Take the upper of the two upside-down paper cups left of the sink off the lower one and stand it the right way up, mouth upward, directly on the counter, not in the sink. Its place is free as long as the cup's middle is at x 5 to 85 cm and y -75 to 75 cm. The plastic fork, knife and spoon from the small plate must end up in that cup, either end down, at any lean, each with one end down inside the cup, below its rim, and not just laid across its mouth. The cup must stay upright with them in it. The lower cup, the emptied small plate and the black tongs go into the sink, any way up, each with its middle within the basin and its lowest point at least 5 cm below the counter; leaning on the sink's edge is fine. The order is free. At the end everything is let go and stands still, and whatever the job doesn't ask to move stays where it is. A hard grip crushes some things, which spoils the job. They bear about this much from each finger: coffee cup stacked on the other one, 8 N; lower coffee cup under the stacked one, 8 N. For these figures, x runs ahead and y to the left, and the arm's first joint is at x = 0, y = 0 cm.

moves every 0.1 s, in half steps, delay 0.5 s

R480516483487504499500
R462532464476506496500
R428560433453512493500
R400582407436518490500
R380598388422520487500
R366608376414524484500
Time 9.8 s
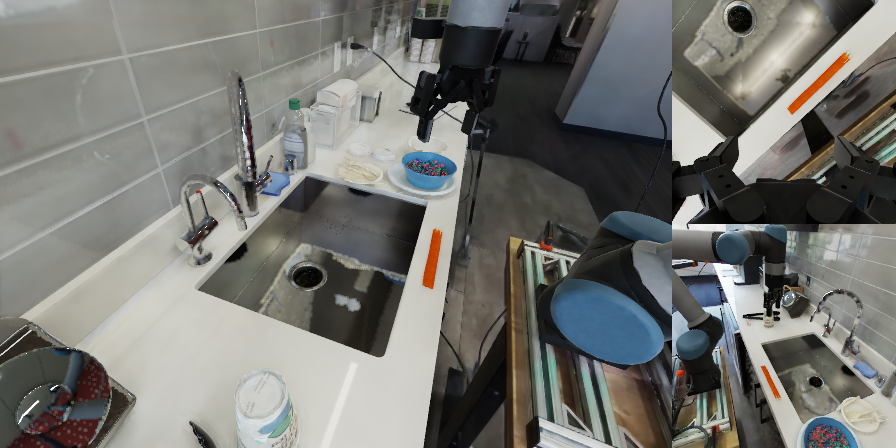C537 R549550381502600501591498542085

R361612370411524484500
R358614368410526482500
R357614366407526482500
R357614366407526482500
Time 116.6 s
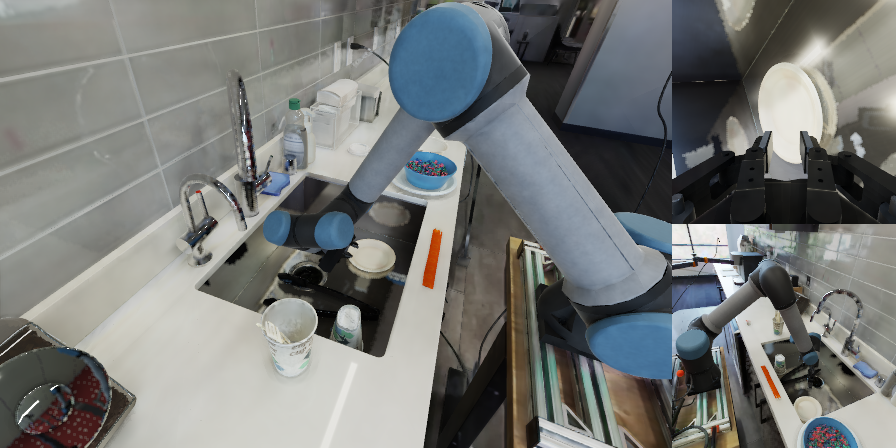C537 R520651427560565546449576460026

R499348496467490538530
R499396496477494525519
R500436497486496517519
R500466497491498508507
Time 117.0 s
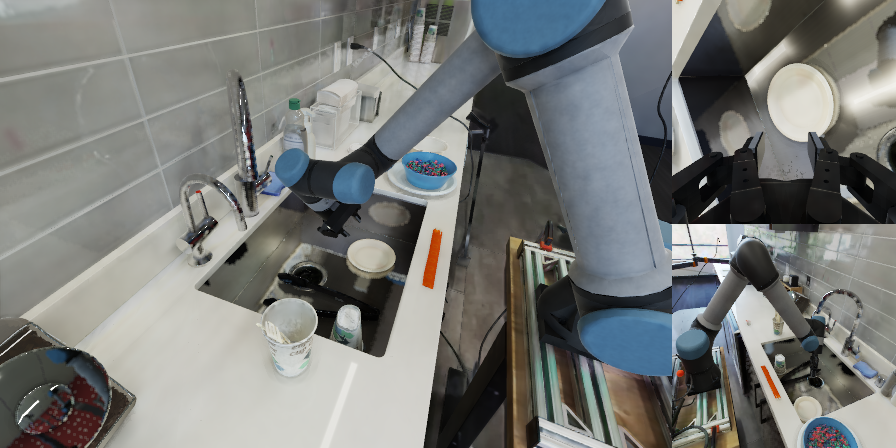C537 R519630426546581537439559447047

R501484499496498504500
R501494499
hold
hold
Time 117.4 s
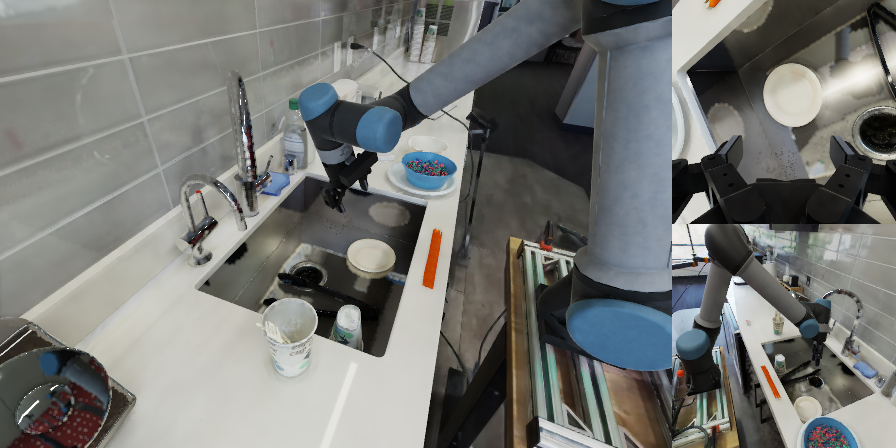C537 R518611426531591526433540438081

hold
hold
hold
hold
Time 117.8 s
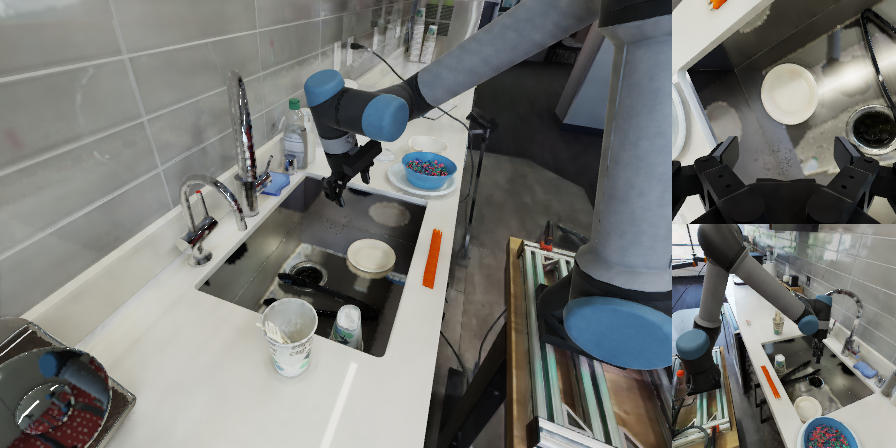C537 R518608426528593524433537436084

hold
hold
hold
hold
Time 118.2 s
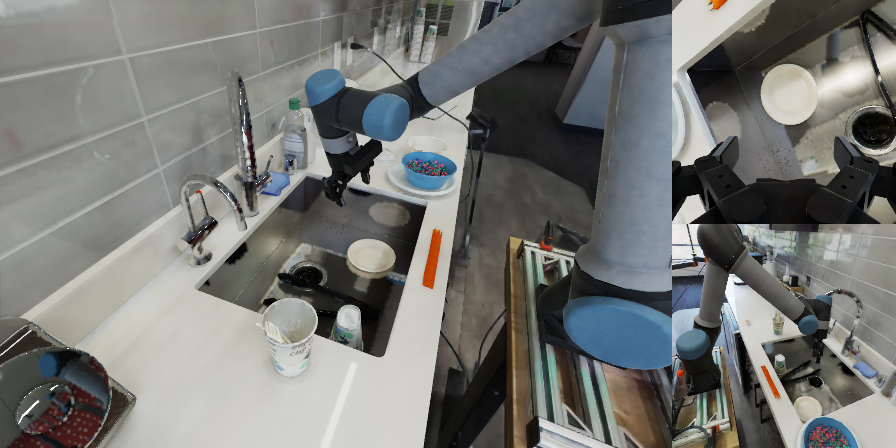C537 R518608425528593524433537436084

hold
hold
hold
hold
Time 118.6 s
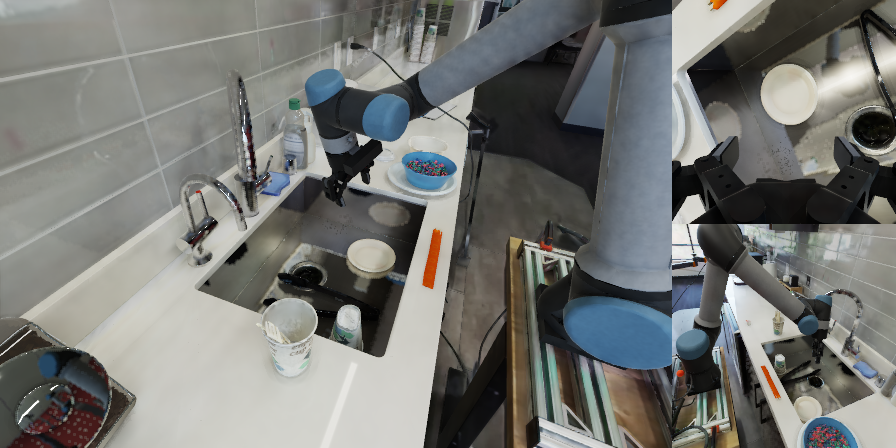C537 R518608426528593524433537436084

hold
hold
hold
hold
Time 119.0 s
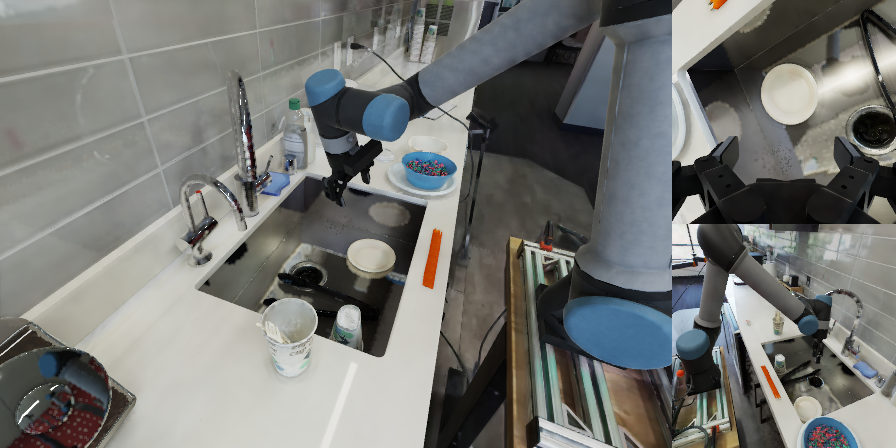C537 R518608426528593524433537436084

done
